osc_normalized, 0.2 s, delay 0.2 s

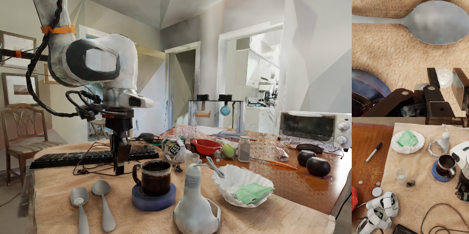R 351 32 55, -3 0 -100, 17 99 -1, 16. Camera 159 -415 242, 66 74 -9, 75 -66 2

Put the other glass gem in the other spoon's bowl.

[-0.035, 0.004, -0.011, 0.000, 0.000, 0.000, 0.99]
